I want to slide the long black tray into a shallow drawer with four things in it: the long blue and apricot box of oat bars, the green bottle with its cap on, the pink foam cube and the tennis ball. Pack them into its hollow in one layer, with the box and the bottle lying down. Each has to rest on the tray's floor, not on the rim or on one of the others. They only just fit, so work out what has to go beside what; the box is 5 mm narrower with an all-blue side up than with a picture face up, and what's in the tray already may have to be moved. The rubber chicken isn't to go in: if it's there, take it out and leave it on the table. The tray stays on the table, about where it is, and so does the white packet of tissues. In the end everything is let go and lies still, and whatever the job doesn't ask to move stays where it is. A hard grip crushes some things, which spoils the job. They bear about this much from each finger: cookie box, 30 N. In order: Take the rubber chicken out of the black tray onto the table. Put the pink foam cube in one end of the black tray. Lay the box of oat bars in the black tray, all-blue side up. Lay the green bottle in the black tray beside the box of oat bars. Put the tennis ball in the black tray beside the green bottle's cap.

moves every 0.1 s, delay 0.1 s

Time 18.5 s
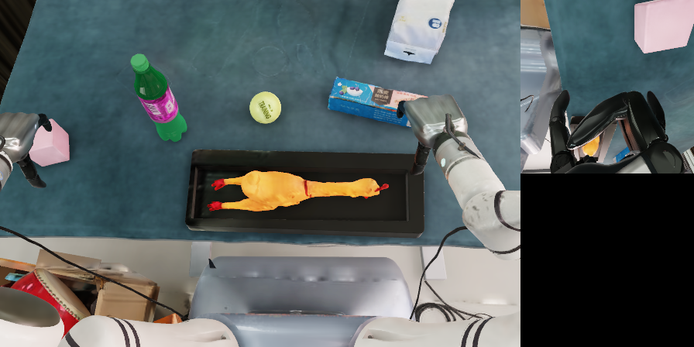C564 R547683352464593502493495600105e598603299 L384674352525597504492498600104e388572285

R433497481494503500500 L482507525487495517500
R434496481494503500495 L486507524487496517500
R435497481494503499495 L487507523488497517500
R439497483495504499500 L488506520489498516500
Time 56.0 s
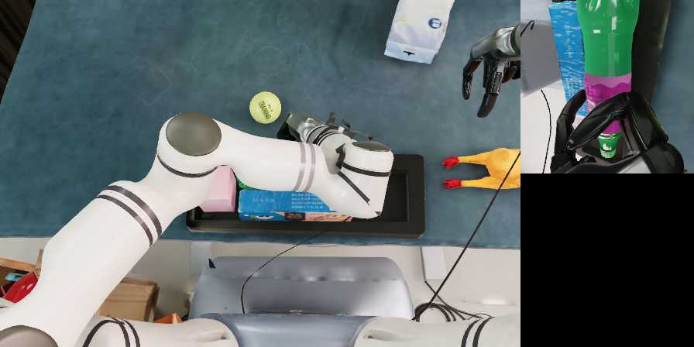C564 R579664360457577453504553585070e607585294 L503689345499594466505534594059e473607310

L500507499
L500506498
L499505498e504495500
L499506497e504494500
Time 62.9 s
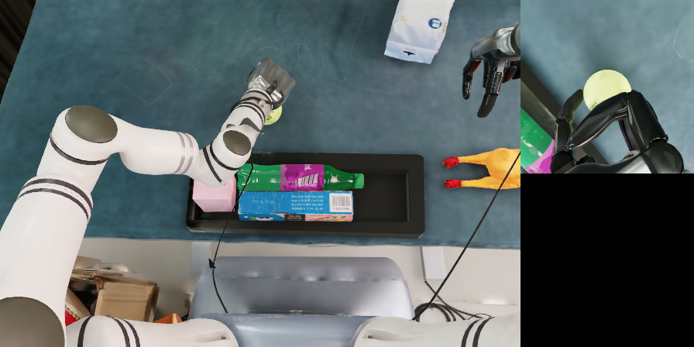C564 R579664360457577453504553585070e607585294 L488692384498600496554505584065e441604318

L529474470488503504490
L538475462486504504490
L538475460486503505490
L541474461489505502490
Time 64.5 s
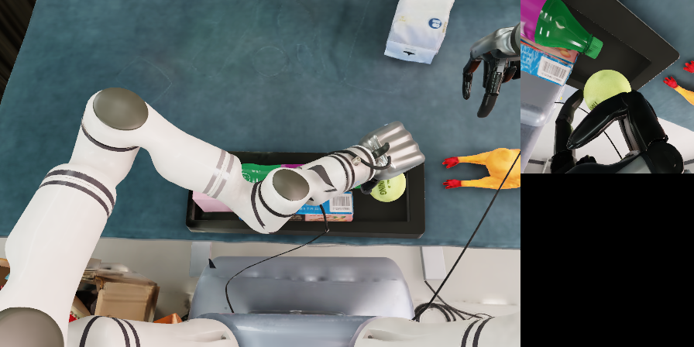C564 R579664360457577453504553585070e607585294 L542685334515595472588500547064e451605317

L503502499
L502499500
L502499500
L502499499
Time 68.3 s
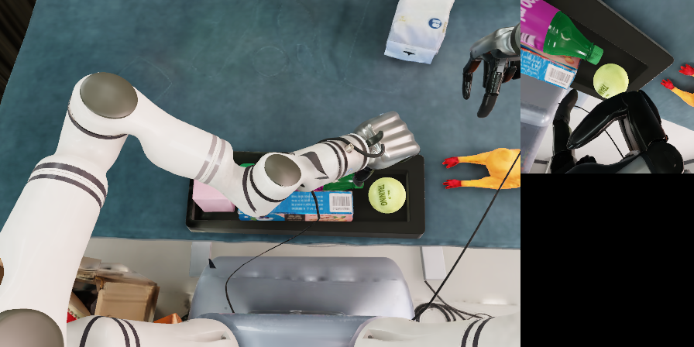C564 R579664361457577453504553585070e607585294 L536676341515595473588499548082e445597319

L446485526503493502500e463475500
L444487527503493502500e463476497
L444488526504494503500
L445488525503493503500
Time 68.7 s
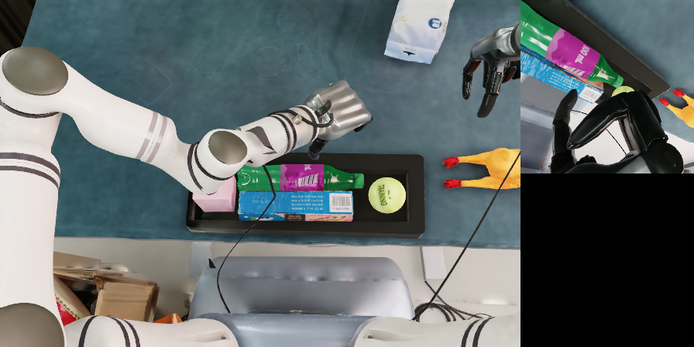C564 R579664361457577453504553585070e607585294 L511670354515597480582500557083e429586319

L445488524503493503500
L445488524503493503500
L449490522502494502500
L454490520502494502500
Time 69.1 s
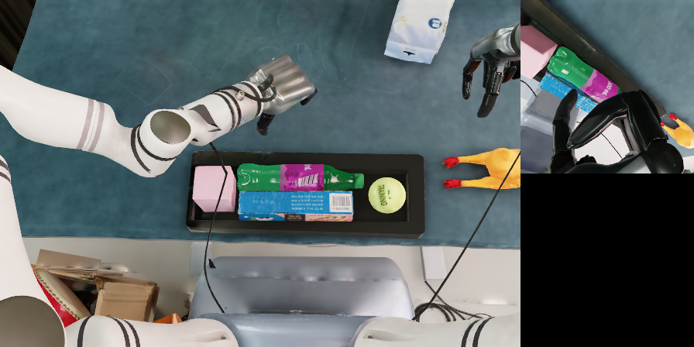C564 R579664361457577453504553585070e607585294 L490666364513598484576500565083e416580315

L466492515502495502500
L477493511502497501500
L490496505
L497497503
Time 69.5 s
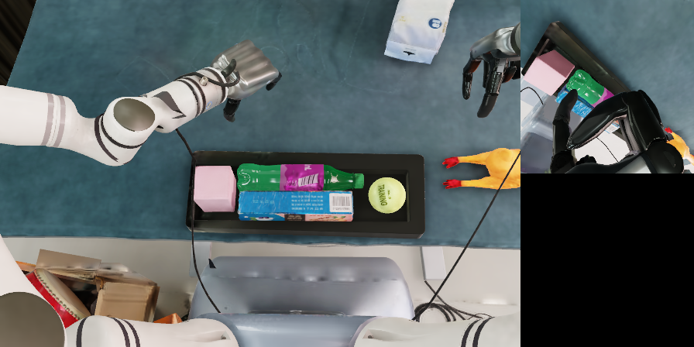C564 R579664361457577453504553585070e607585294 L481664368512598487573500568083e411578312

L502498500
L502499500
L502499500
hold
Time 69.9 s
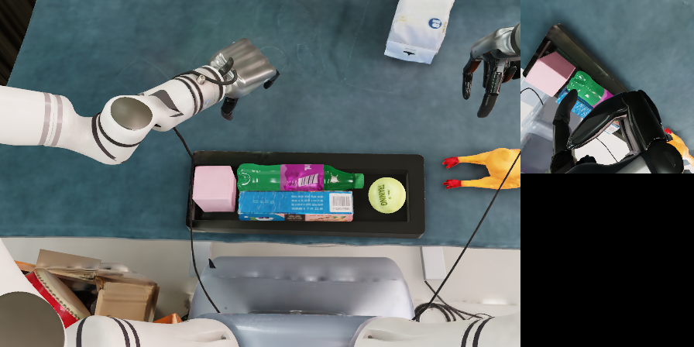C564 R579664361457577453504553585070e607585294 L481664368512598487573500568083e410578311

hold
hold
hold
hold
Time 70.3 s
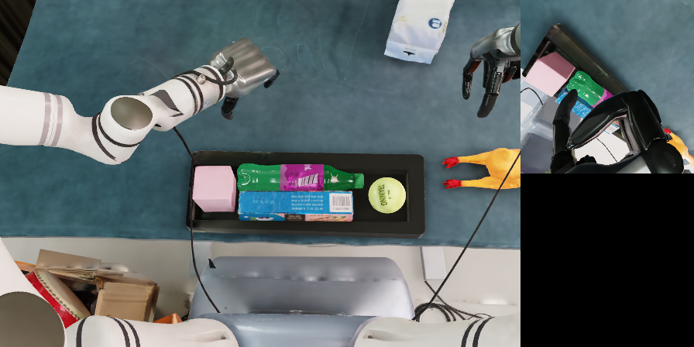C564 R579664361457577453504553585070e607585294 L481664368512598487573500568083e410578311

hold
hold
hold
hold
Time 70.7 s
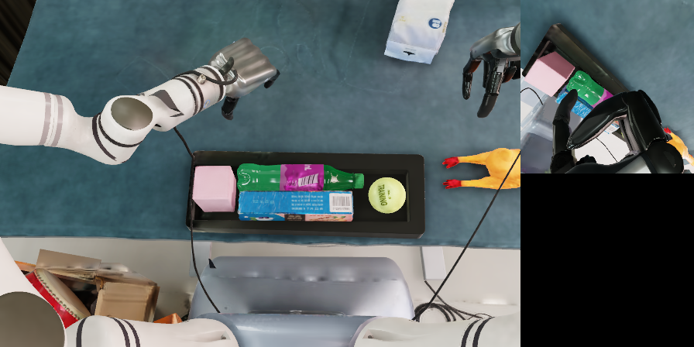C564 R579664361457577453504553585070e607585294 L482664368512598487573500568083e410578311

done
